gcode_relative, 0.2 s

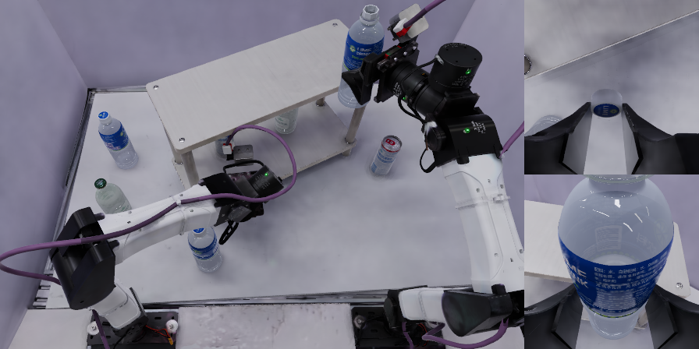R 372 -182 450, 83 55 -10, 56 -83 8, 57. L 253 44 135, 64 1 -76, 9 -99 6, 29. Camera -169 14 942, 53 -1 -85, -2 -100 0

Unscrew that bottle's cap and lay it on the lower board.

T1 G91 G1 X17.2 Y-6.7 Z4.7 A0.9 B0.7 C-0.7 S16.2
T2 G91 G1 X8.1 Y1.8 Z-3.0 A0.4 B-0.2 C0.4 S0.0
